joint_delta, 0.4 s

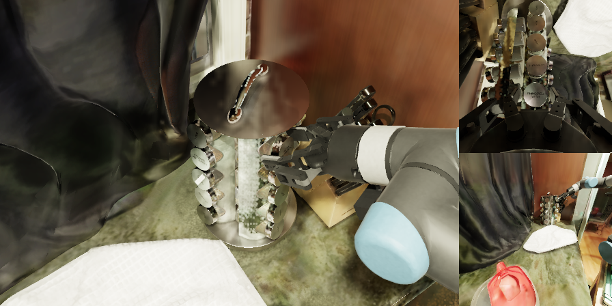R joints -227 -83 95 -103 -32 91, 618 -161 299, 62 57 -53, -68 74 0, 59. Camera 160 -3 890, 61 -10 -78, -17 -98 -1

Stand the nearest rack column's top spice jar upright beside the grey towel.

R502501500502500497460
